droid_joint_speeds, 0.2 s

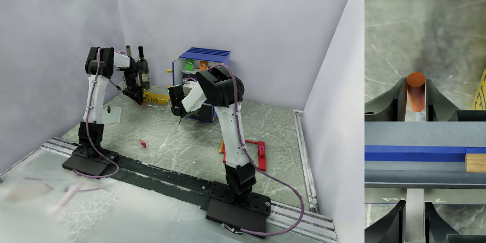R joints 52 116 63 26 51 20, 394 2 95, 96 -3 -28, -3 -100 1, 12. L joints 8 128 101 -57 -2 -79, 444 347 34, 9 4 -100, 100 -3 9, 15. Camera -447 -266 627, 77 29 -58, 35 -94 0

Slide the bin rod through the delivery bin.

[0.00, 0.00, 0.00, 0.00, 0.00, 0.00, 0.89, 0.00, -0.01, -0.01, 0.00, 0.00, 0.00, 1.00]
